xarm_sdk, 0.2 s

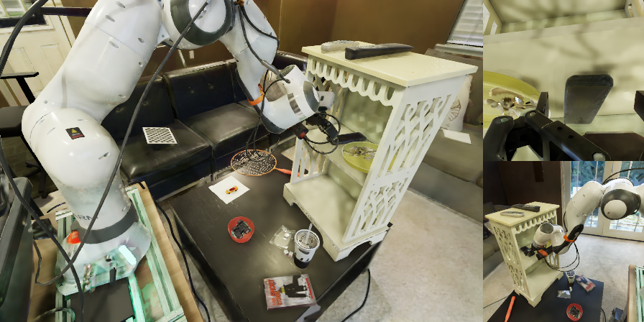R 794 31 437, 60 -18 -78, 29 96 0, 83. Camera 83 -487 912, 41 70 -59, 86 -52 -2
arm.set_servo_cartesian([793.9, 31.2, 436.6, -179.9, 38.9, 163.3])
arm.set_gripper_position(850)

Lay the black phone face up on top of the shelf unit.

arm.set_servo_cartesian([809.7, 26.9, 416.1, -180.1, 38.9, 162.7])
